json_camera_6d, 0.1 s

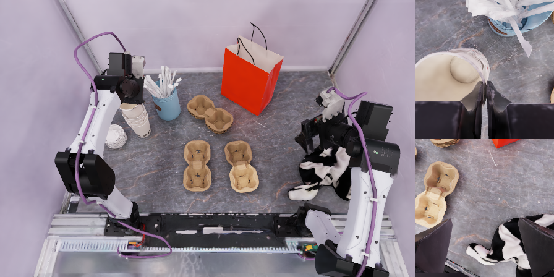R 302 -21 748, -38 -35 86, 87 -44 21, 85. L -249 -141 923, 6 -15 99, 99 11 -4, 4. Camera 953, -3 -49 -87
{"right": {"position": [0.302, -0.021, 0.748], "rotation": [-0.310, -0.826, -0.471, 0.872, -0.444, 0.206], "gripper": 0.085}, "left": {"position": [-0.249, -0.141, 0.923], "rotation": [0.107, -0.983, -0.151, 0.992, 0.115, -0.043], "gripper": 0.004}}

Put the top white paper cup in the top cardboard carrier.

{"right": {"position": [0.302, -0.021, 0.749], "rotation": [-0.310, -0.827, -0.470, 0.873, -0.443, 0.205], "gripper": 0.086}, "left": {"position": [-0.250, -0.158, 0.885], "rotation": [0.112, -0.988, -0.109, 0.992, 0.117, -0.043], "gripper": 0.002}}
